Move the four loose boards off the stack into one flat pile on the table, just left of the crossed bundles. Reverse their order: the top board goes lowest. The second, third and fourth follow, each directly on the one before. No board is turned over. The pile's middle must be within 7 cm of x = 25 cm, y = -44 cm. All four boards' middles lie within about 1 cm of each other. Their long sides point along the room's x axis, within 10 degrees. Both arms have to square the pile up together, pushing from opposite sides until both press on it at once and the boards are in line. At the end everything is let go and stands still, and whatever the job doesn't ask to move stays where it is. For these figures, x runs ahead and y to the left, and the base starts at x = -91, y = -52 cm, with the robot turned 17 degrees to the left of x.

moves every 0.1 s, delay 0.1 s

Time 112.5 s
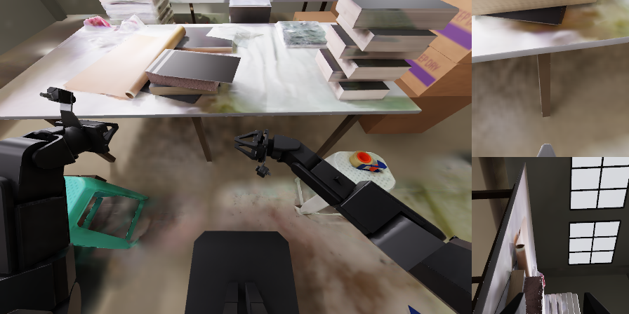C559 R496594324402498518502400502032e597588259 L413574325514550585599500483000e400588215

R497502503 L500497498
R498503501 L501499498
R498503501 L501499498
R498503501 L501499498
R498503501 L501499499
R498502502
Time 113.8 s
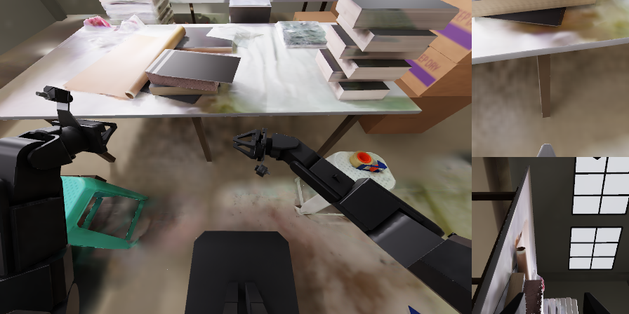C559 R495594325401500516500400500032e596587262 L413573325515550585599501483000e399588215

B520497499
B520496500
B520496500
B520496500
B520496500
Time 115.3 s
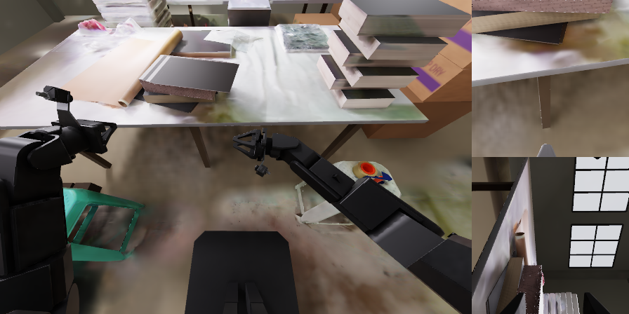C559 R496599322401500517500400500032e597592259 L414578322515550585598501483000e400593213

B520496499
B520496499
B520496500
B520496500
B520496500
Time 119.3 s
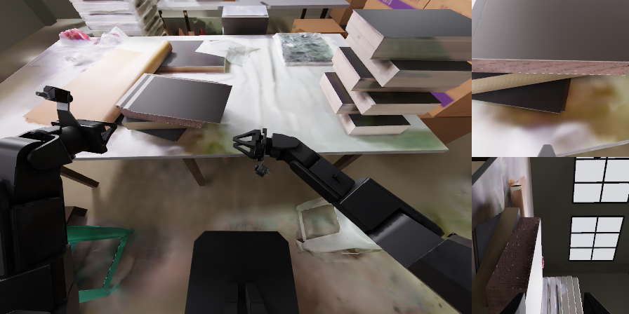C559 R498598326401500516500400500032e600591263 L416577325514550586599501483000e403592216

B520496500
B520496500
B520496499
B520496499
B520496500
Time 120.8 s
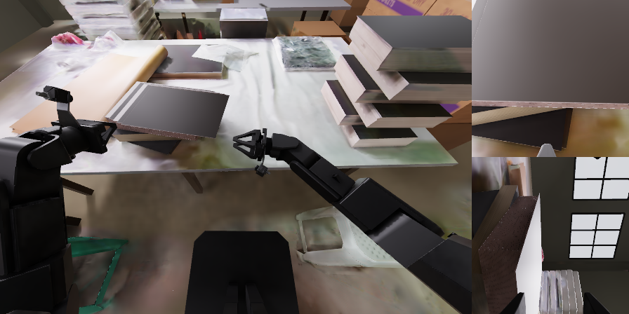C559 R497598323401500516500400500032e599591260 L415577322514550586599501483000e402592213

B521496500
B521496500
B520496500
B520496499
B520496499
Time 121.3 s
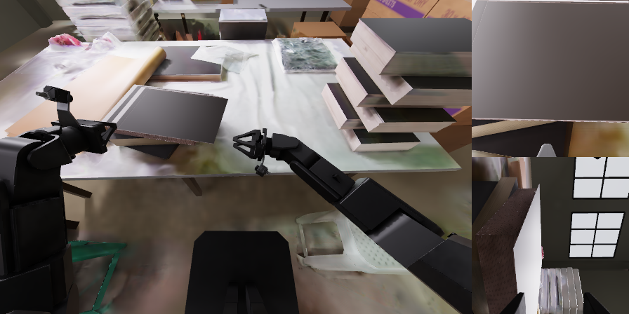C559 R497598322401500516500400500032e599591258 L415577321514550586599501483000e402592211

B520496500
B520496500
B520496499
B520496499
B520497500
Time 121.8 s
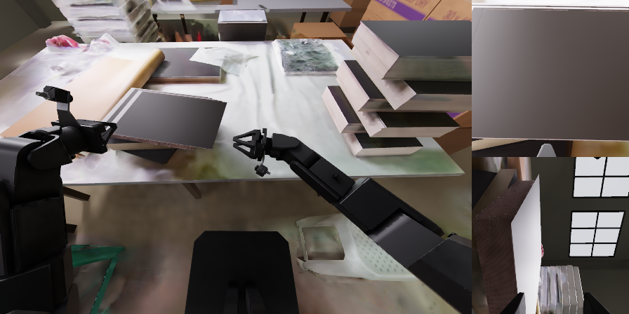C559 R499599324401500516500400500032e601593261 L417579324514550585599501483000e404593214

B520497500
B520496500
B520496500
B520496499
B520496499
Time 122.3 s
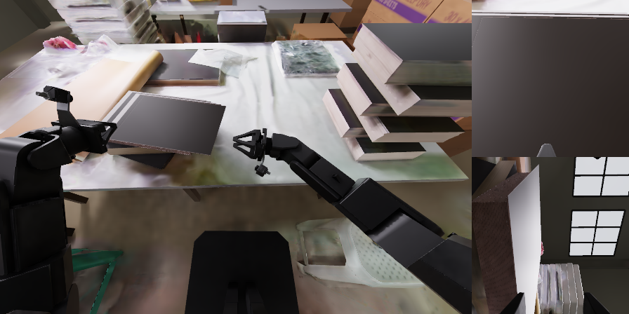C559 R498598326402500518500400500032e599591261 L416577326516550585598501482000e402592217

B520496500
B520496500
B520496499
B520496500
B520496500
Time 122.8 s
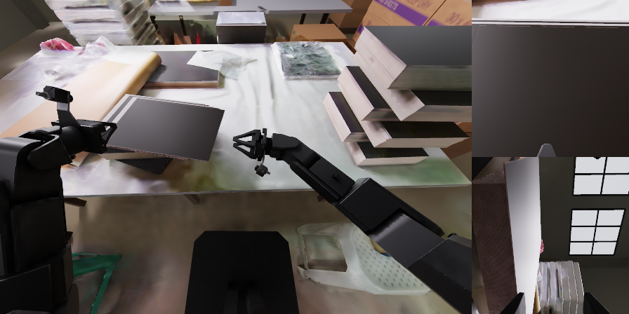C559 R496599325401500516500400500032e598593262 L414579324514550585599501483000e401593215

B520496500
B520496500
B520496499
B520496499
B520496500
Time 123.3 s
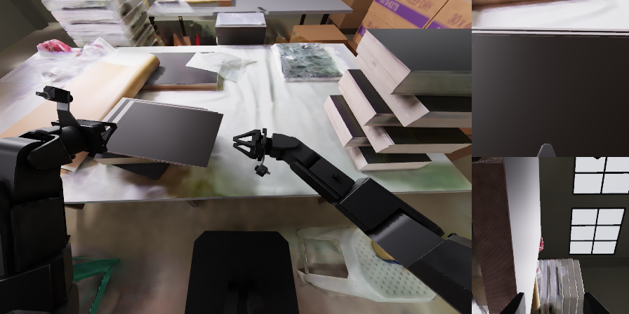C559 R494595323401500516500400500032e595589260 L412574323514550585599501483000e398589213

B515497500
B511498500
B506498500
hold
hold
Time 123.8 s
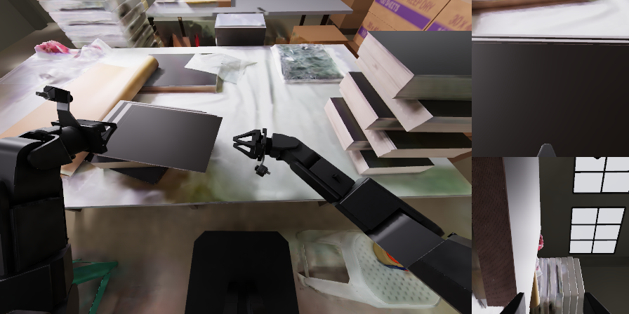C559 R501599325401500516500400500032e601593262 L418579325514550585599501483000e405593215

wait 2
R490509506
R481518512500501501500
R472522515
R473519513498501499500
R483513511
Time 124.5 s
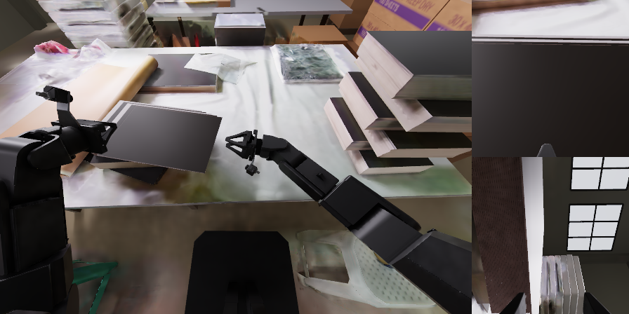C559 R493605329402498518502400500032e594595265 L418579325514550585599501483000e405593215

R487507508500501499494
R487506507500501499494
R484504505
R486502504
R490502504
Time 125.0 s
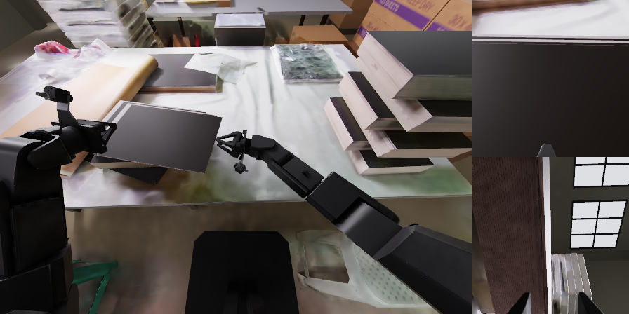C559 R485607332402499519502400501026e587597268 L418579325514550585599501483000e405593215

R495502503
R494502503
R493501502
R491500503
R492500502
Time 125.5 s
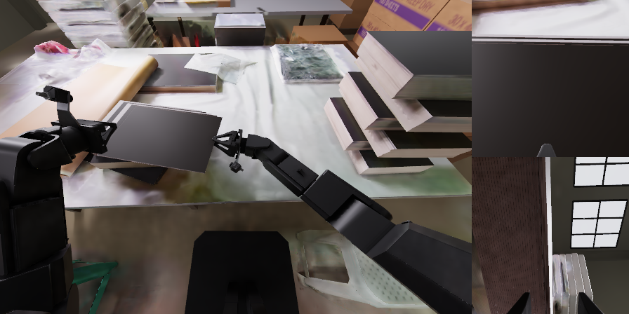C559 R482608333402499519501400501026e584597270 L418579325514550585599501483000e405593215

R495501502
R498501502
R500502502
hold
hold
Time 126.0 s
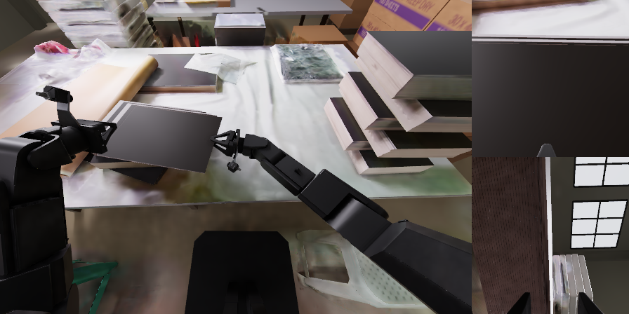C559 R480608333402499519501400501026e582597270 L418579325514550585599501483000e405593215

hold
hold
hold
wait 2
R500500500501500500474
R500500500501500500474
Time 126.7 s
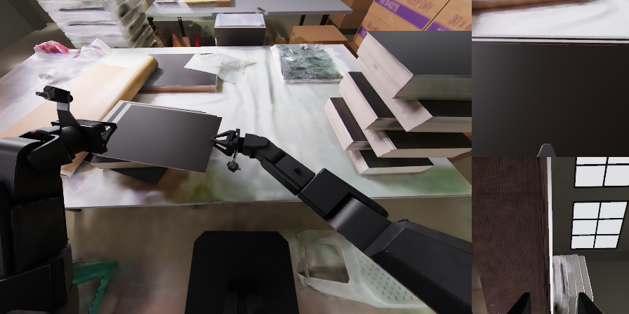C559 R480608334402499519501400501019e582596271 L418579325514550585599501483000e405593215

R500500500500500500489
hold
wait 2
R503488499
R507478499500502500499
R521476495501508501499
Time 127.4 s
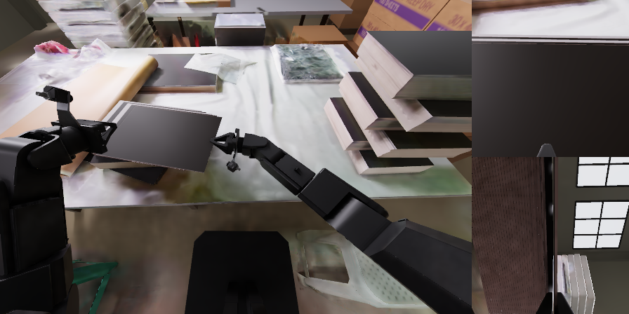C559 R479607333402501520500400502002e583597270 L418579325514550585599501483000e405593215

R537482493502512501499
R538493489501511501499
R536500486500512501499
R536496487500514501499
R530495488501510501499
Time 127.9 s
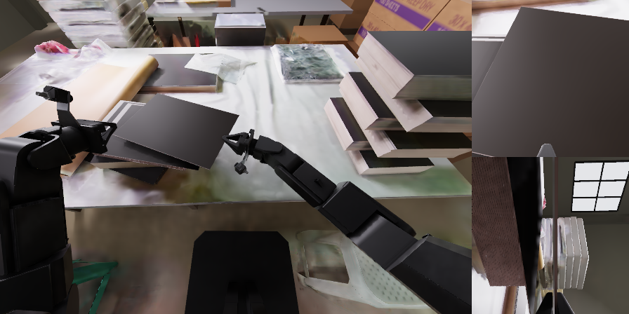C559 R493602332408500540501400501002e594598260 L418579325514550585599501483000e405593215

R532497489501512500499
R535496490501516500499
R526497487501509500499
R527499488501510500499
R533496492501516500499
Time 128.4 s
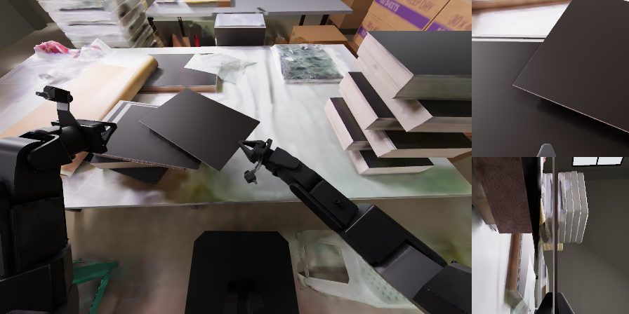C559 R506602328419501559500400502002e602599246 L418579325514550585599501483000e405593215

R538496487501518500499
R535500486500517499499
R531497488500517500499
R530494490501518501499
R528495490501518501499
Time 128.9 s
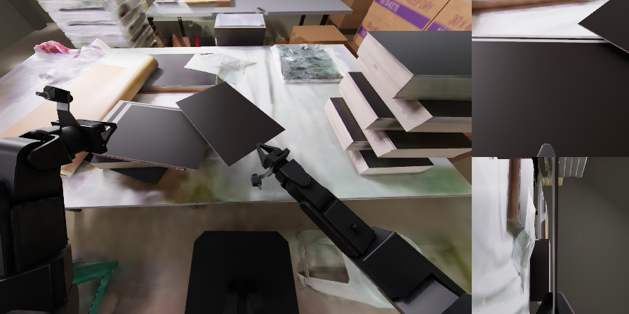C559 R522602325444501583500400501002e604600231 L418579325514550585599501483000e405593215

R525496490501517500499
R520496490500517501499
R517496491500518502499
R514504492498517501499
R514511493495517500499
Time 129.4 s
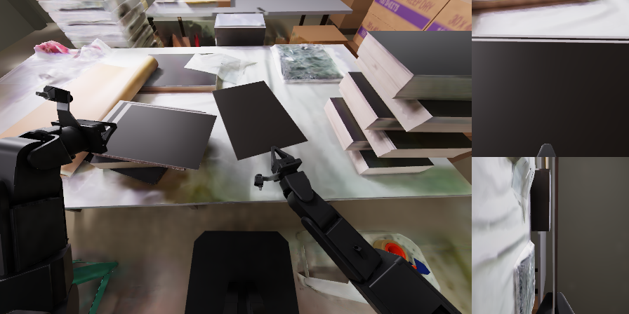C559 R534603322474502597499400502002e600602220 L418579325514550585599501483000e405593215

R513516494493517500499
R510517494493515501499
R505512496496509501499
R506513497496508500499
R509517497494510499499
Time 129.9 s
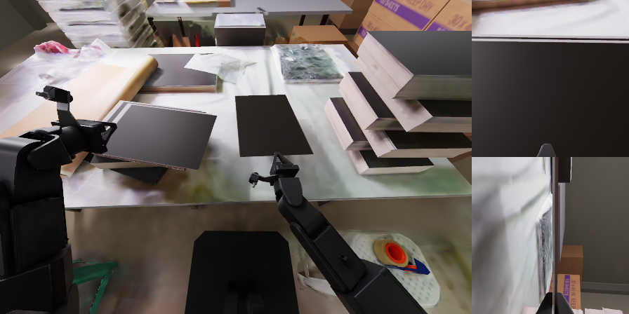C559 R539609321498511599501401511002e591606214 L418579325514550585599501483000e405593215

R506517496494509500499
R504514495496507500499
R505512496496508500499
R506513496496509500499
R504512497496509501499
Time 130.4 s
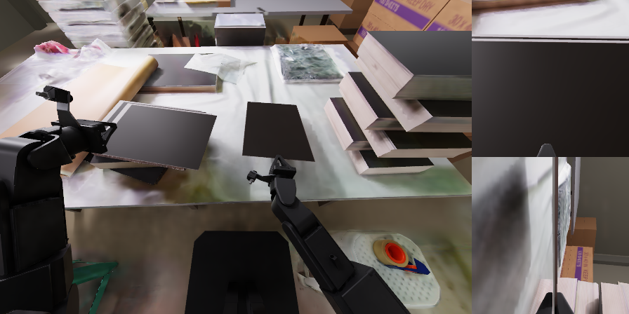C559 R541614321512518598503402518002e584608213 L418579325514550585599501483000e405593215

R504513496496508500499
R504510497497506500499
R503508496498506500499
R505507496498508500499
R502506497498505500499
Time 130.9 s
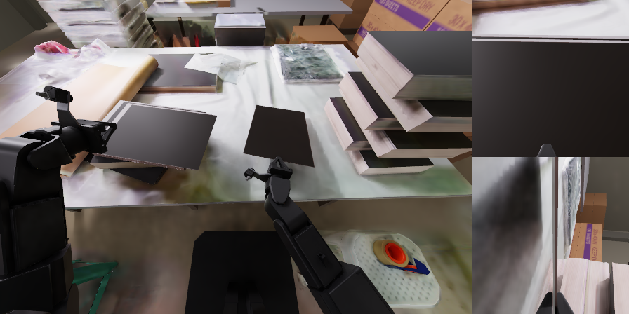C559 R542617320524522595506402521002e578610213 L418579325514550585599501483000e405593215

R502505497
R504505497
R504504497
R504504497
R504504498
R504504497
R503503498
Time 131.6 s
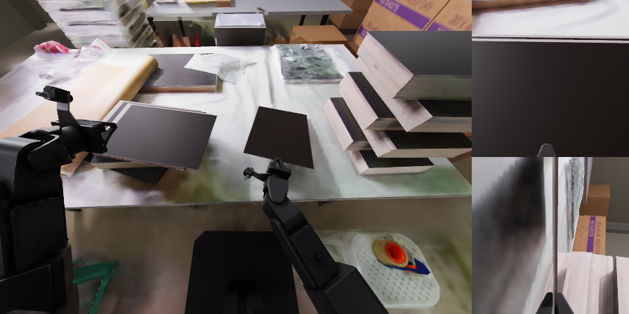C559 R542618320527523594507403522002e575610212 L418579325514550585599501483000e405593215

R502502499
hold
hold
R500505500
R500509500
R500512500
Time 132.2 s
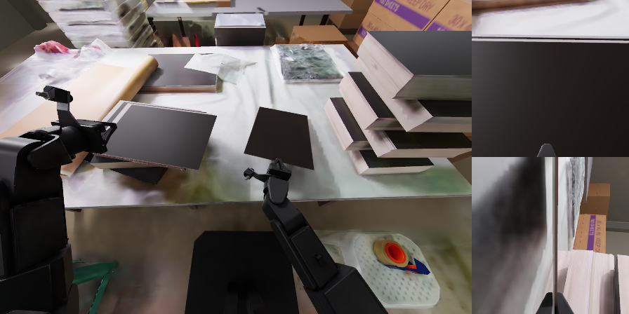C559 R542619320527522594507403521002e575610212 L418579325514550585599501483000e405593215

R500511499
R499512498497499501514
R498515497494499502511
R498524493489500503520
R498528490486500504512
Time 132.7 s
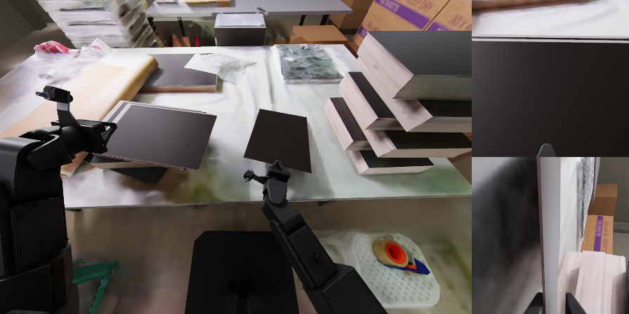C559 R542624319527528592508404526015e575610211 L418579325514550585599501483000e405593215

R496529488486500505506
R493526488486500506500
R492518488490500505500
R493507489494501503500
R492502485497500502500
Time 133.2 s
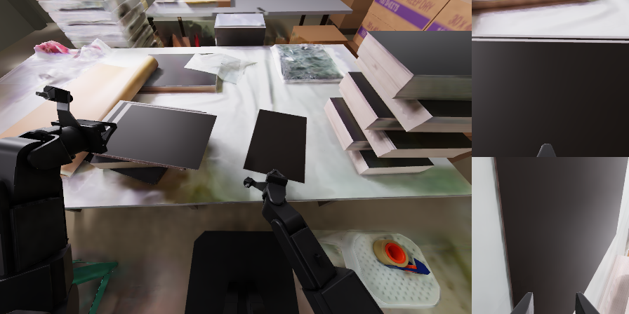C559 R542636314525548584512412547023e574610209 L418579325514550585599501483000e405593215

R490497484
R491490483
R489484484
R491480492502495502500
R492481497504491502500
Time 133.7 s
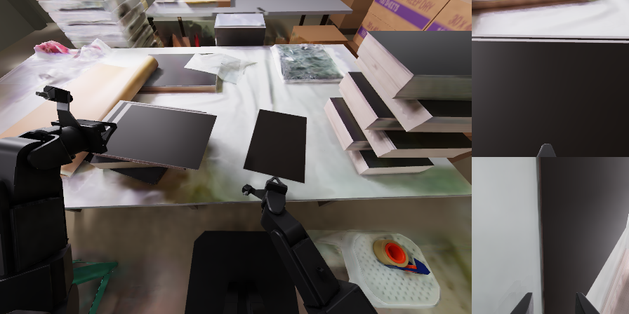C559 R540635307525551583513414549023e574608204 L418579325514550585599501483000e405593215

R493478501506486500500
R494478500506482499500
R491475503507480500500e542492514
R488475506508480501500e539492519
R485475511509480501500
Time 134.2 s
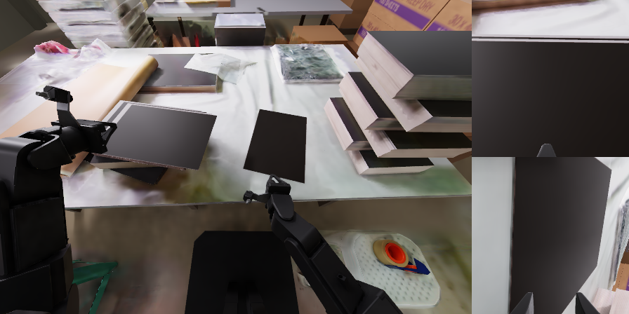C559 R536627306501544590501410544023e586606206 L418579325514550585599501483000e405593215

R483476512508481501500
R480478512507481502500
R480479513507480503500
R479482514507480503500
R479486515507481502500
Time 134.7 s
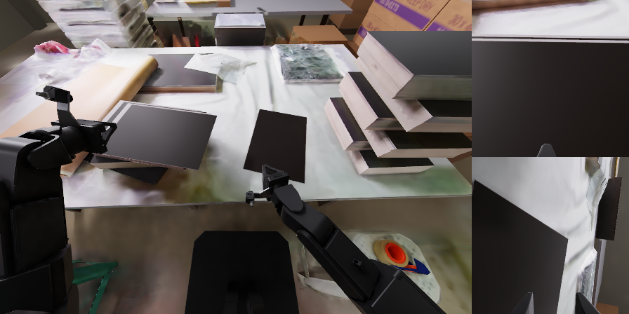C559 R526618312468531589491405530023e599603217 L418579325514550585599501483000e405593215

R477491516506482502500
R477496516504482502500
R476498516504481502500
R476498517505482502500
R476500518503482502500
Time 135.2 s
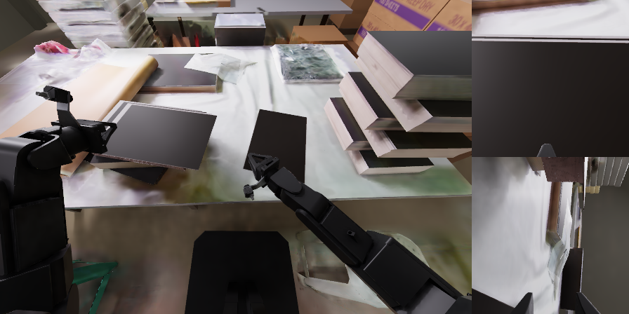C559 R513611319437518576490402514023e603601233 L418579325514550585599501483000e405593215

R474501518502482502500
R472500520503483503500
R470501519503482505500
R465501517502482505500
R466503517501483504500
